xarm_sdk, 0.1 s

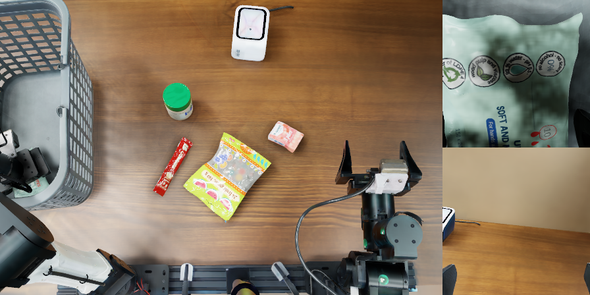R 244 -272 200, 100 -8 1, -8 -98 17, 101. L 232 486 43, 7 8 -99, 44 -90 -4, 90. Camera 30 29 904, 30 0 -95, -2 -100 -1
right.set_servo_cartesian([244.4, -271.6, 200.1, 88.1, -80.5, 87.2])
right.set_gripper_position(850)
left.set_servo_cartesian([231.6, 485.7, 43.3, -177.7, -5.3, 25.8])
left.set_gripper_position(753)

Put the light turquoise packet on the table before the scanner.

right.set_servo_cartesian([244.4, -271.8, 200.3, 87.8, -80.5, 87.4])
left.set_servo_cartesian([230.6, 485.6, 43.3, -177.7, -5.3, 26.8])
left.set_gripper_position(670)
